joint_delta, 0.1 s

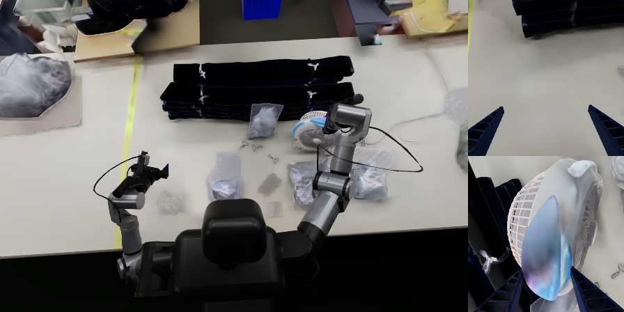R joints -69 -54 -2 -47 -39 91 5, 561 -488 286, 40 -14 -91, -85 30 -42, 56. L joints -3 30 24 -126 47 74 102, 441 325 206, 79 -20 -58, -27 -96 -2, 103. Camera 20 -28 1292, 37 -2 -93, -6 -100 -1

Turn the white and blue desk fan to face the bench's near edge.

R516479476518446483373479
